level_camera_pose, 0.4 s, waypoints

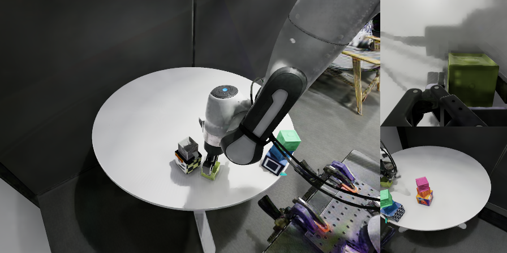R 89 634 425, 0 100 0, -44 0 -90, 65. Camera 676, 1 70 71, 100 -1 0
R522659356500600500456500410065

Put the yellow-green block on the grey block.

R523657355500600500454500411007
